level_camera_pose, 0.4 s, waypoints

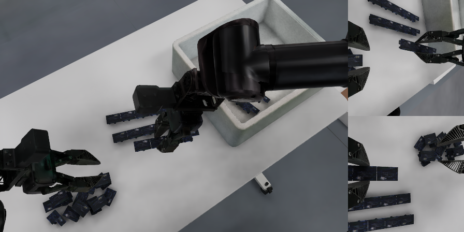R -36 748 313, -41 91 -10, -23 0 97, 26. L -178 734 235, 70 68 22, 31 0 -95, 32. Camera 834, 0 89 46, 100 0 0
R491687328459591490477500597026 L455684309570568522531500405032

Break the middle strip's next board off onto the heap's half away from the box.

R491687328459591490478500597000 L470686323571569517523500403041
